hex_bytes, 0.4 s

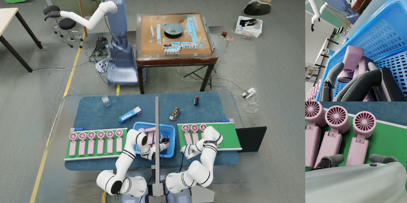R 401 1290 472, -14 79 60, 96 -3 27, 49, tips 0 91 128, -13 129 154, -14 79 84, -31 80 76, -48 86 70. L 28 1304 514, -45 31 84, 59 81 1, 50, tips 16 85 131, 34 133 146, 27 79 92, 41 82 80, 57 89 63. Camera 1394, -2 84 54, 100 2 0

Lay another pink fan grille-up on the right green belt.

8008008007FD8058067868008008008008008008008008008008008008008008008267E19C780080080076E800800800800800800800800800800800800800800800
